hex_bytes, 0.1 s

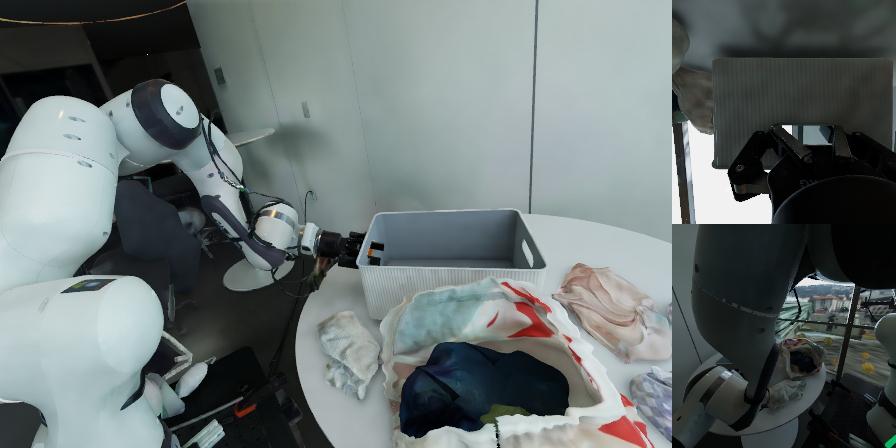R 32 439 766, 93 25 -27, 28 -2 96, 70. Camera 556, -8 40 92, 98 20 0

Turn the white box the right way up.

8087FB8038157F88047E0
